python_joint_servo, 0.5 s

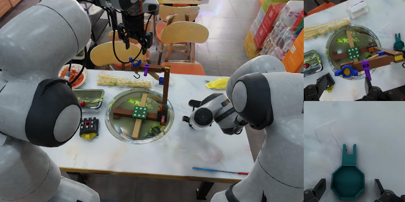R joints 0 20 6 -137 -124 169 137, 501 -197 24, 50 -10 -86, -17 -98 1, 89. L joints -14 1 -4 -93 2 96 4, 556 118 447, 6 1 -100, -37 -93 -3, 74. Camera -120 -2 952, 63 5 -78, 8 -100 0
right.servo_j([-0.004, 0.344, 0.097, -2.399, -2.168, 2.945, 2.384])
right.gripper.move(0.089)
left.servo_j([-0.239, 0.014, -0.062, -1.616, 0.037, 1.677, 0.074])
left.gripper.move(0.074)

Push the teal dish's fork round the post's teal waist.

right.servo_j([-0.017, 0.386, 0.107, -2.366, -2.183, 2.957, 2.394])
right.gripper.move(0.090)
